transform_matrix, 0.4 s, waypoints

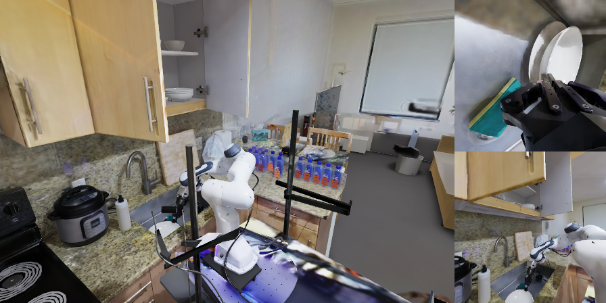R 496 -8 -85, -23 63 -74, -27 69 67, 6. Camera -667 680 883, 66 -67 -34, -71 -70 0
matrix: -0.933 -0.271 -0.235 0.496 -0.359 0.687 0.632 -0.008 -0.010 0.674 -0.739 -0.085; gripper: 0.006

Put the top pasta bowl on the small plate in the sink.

matrix: -0.928 -0.273 -0.253 0.492 -0.373 0.682 0.629 -0.019 0.001 0.678 -0.735 -0.086; gripper: 0.000
